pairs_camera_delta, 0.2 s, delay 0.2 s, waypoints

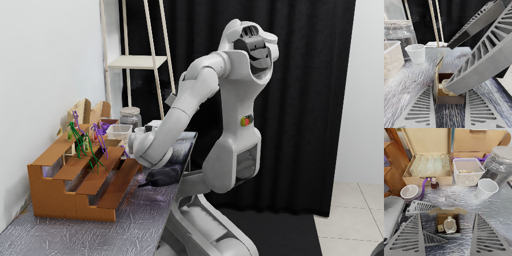R -152 33 2056, -66 65 38, 19 -34 92, 119. L -162 108 2067, 16 14 98, 98 5 -17, 74. Base. Camera 831, 0 -94 -34

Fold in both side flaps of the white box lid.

R: position x=-3 y=+1 z=+2 rotation rx=-0.2 ry=-0.5 rz=-0.6 grip=+1 | L: position x=-1 y=+0 z=+0 rotation rx=-0.5 ry=+0.0 rz=-0.4 grip=-4 | base forward=+0 left=+0 turn_left=+0.0
